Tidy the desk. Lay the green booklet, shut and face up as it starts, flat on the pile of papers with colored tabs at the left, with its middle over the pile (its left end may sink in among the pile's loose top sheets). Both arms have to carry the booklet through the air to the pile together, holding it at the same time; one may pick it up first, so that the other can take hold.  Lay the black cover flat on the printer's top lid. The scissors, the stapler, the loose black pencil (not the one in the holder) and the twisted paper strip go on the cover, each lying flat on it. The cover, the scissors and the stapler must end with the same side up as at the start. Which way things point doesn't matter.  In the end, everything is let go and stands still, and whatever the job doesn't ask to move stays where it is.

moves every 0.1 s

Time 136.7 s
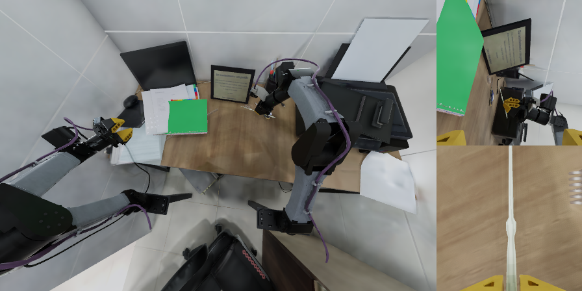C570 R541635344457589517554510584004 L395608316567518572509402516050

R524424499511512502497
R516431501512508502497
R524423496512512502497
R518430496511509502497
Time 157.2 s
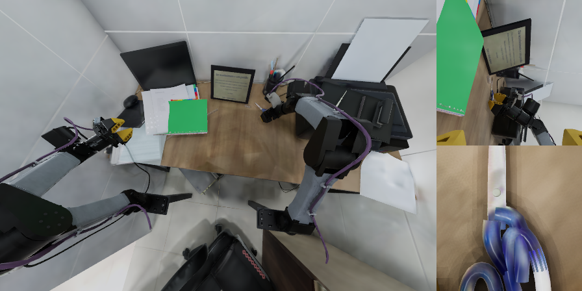C570 R562655352470587541582502556078 L395608316567518572509402516050

R500503498
R500503498
R500503498
R500503498
R500503498
R500503498
R500503498
R500503498
R500503498
R500503498
R500503498
R500503498
R500503498
R500503498499500500460
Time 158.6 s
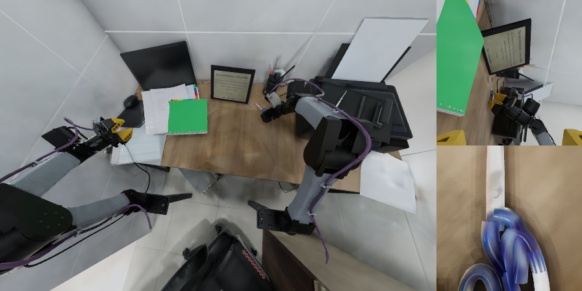C570 R562655352471586541583501556068 L395608316567518572509402516050

R500504498499501500460
R499504497499500500460
R499503497499500500460
R499503496499500500460
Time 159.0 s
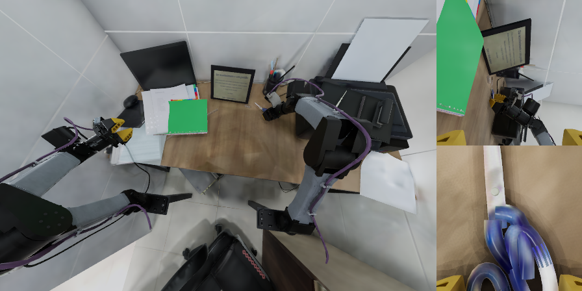C570 R562655352471586541583501555048 L395608316567518572509402516050

R499503496499500500460
R499503496
R499504496
R499504495
R499503496
R499486493
R499469490
R499453480
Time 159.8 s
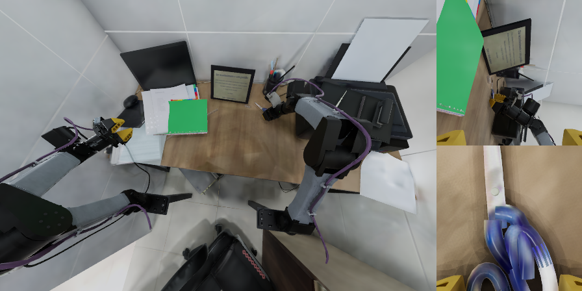C570 R562655352471587541584502555048 L395608316567518572509402516050

R500437471
R504420471501502500490
R505424486506501500490
R509420492508503499490
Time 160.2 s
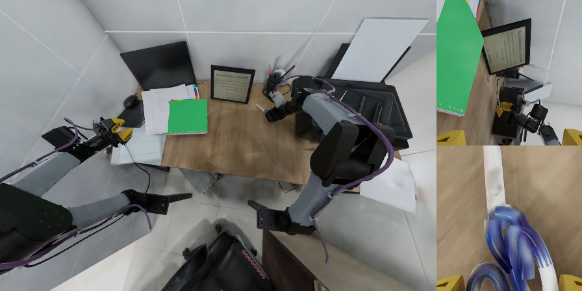C570 R562644343472589535584505554048 L395608316567518572509402516050

R514417498506507499490
R514428501506507499490
R520414507508510499490
R517430503507508499490
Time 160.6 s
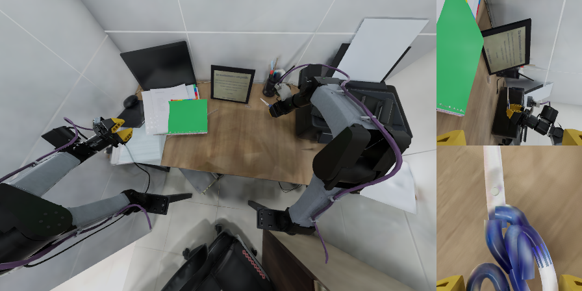C570 R564632343475590536587505549048 L395608316567518572509402516050

R522424500507511499490
R526422497506514499490
R522431496506512499490
R529438496506516499490
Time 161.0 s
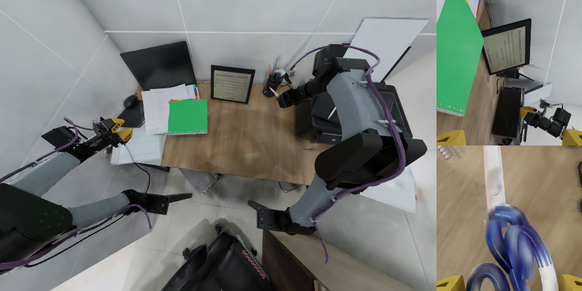C570 R570619344481590540592503538048 L395608316567518572509402516050

R533453491503519499490
R541456491503524499490
R547457494505527498490
R549462494506528498490
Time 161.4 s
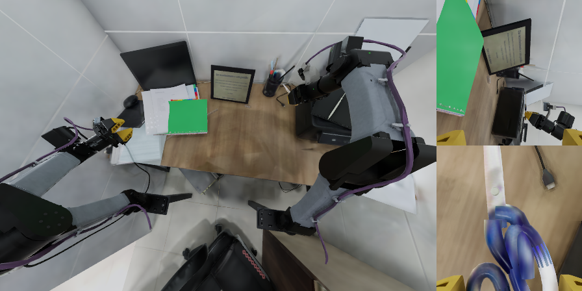C570 R580614341490591539599503517048 L395608316567518572509402516050

R548465494506529498490
R547464494507529497490
R547462494508529497490
R548462493509529496490
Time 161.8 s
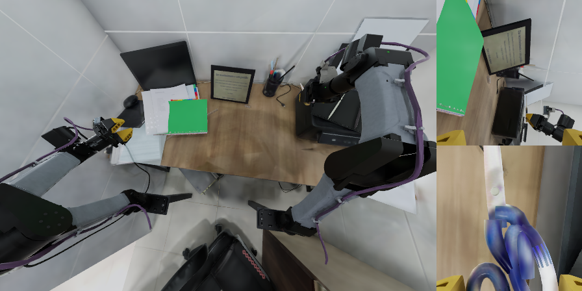C570 R592613339502592539599502489048 L395608316567518572509402516050

R549462492509529496490
R548463490510529496490
R547463491511529496490
R542471493511525496490
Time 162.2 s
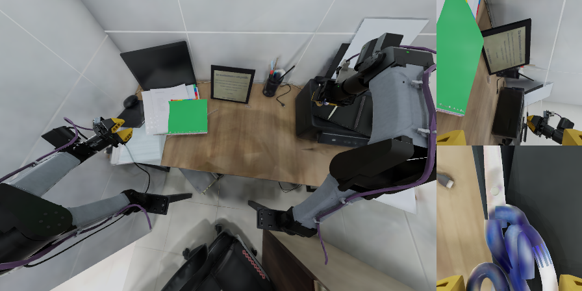C570 R604612336514592537593501463048 L395608316567518572509402516050

R537476496511521495490
R528484501511514495490
R521488504510509495490
R517485507511505494490
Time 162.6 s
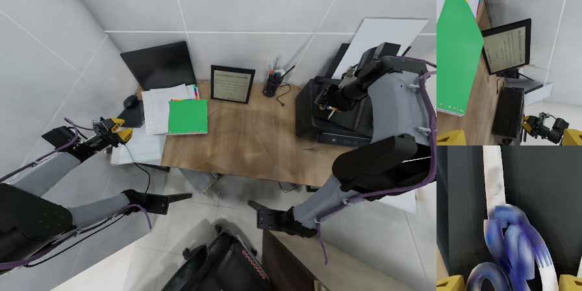C570 R609617335519592535587501451048 L395608316567518572509402516050

R515476507511504494490
R513477504510503495490
R511477501508502495490
R511480500508502495490
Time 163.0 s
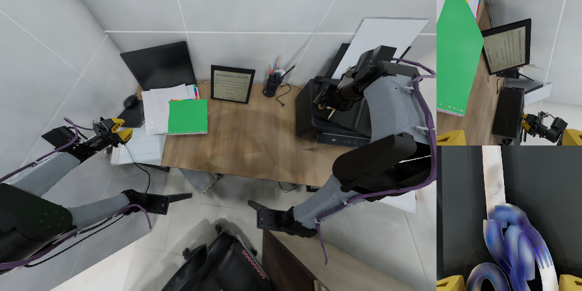C570 R610619337521590538586501450048 L395608316567518572509402516050

R510482499507502496490
R510484499506502496490
R510487499505502497490
R510490499505502497490
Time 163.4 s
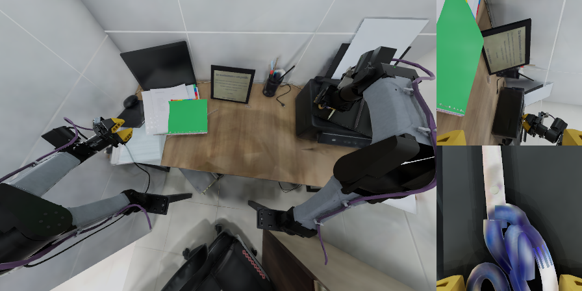C570 R611619337522589540586501449048 L395608316567518572509402516050

R509490498504501497490
R509490498504501498490
R509490497503501498490
R508490497503501498490
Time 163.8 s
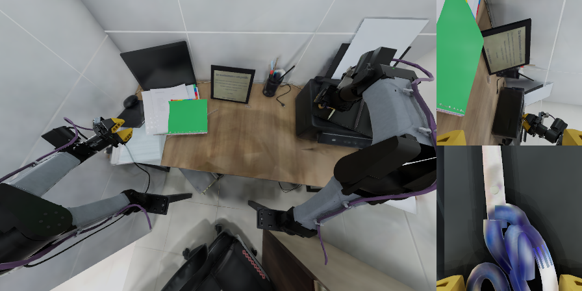C570 R611619337523588541586502449048 L395608316567518572509402516050

R508490496502501498490
R508490496502501498490
R508490496
R508491496
R508491496
R507489495502501498515
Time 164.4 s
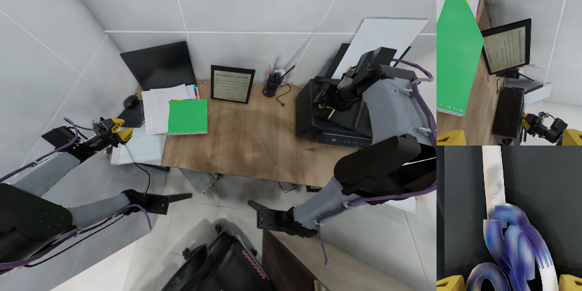C570 R611619338523588542586502449048 L395608316567518572509402516050

R507487494502501498515
R504479490502501498513
R502471485
R497460475
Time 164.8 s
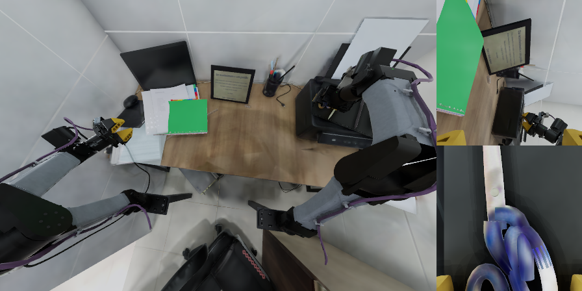C570 R611619337523588541586501449062 L395608316567518572509402516050

R492450466
R489445462503501498500
R491443466506501497500
R493448471507501496500
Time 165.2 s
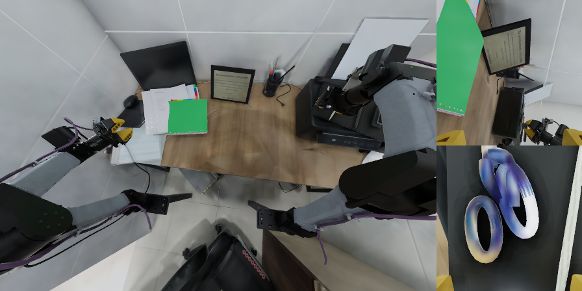C570 R607612327522590538586501449062 L395608316567518572509402516050

R494457476506501497500
R497465483505501497500
R498468486505501497500
R499468486506501497500
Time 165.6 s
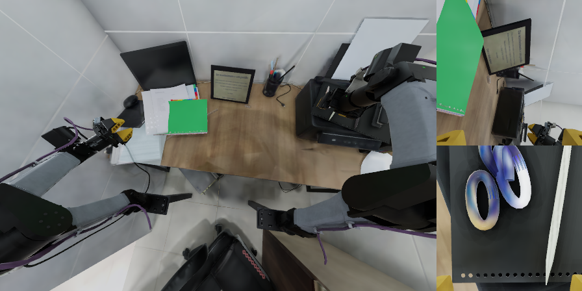C570 R605609323522590537586501449062 L395608316567518572509402516050

R498466486506501497500
R498463487507501496500
R499462488508501496500
R498464487507501496500
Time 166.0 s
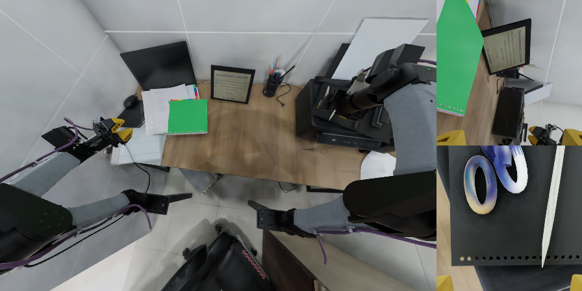C570 R604608320522590537586501449062 L395608316567518572509402516050

R498466488507501497500
R500468491507501497500
R500469493507501497500
R501470494507501497500
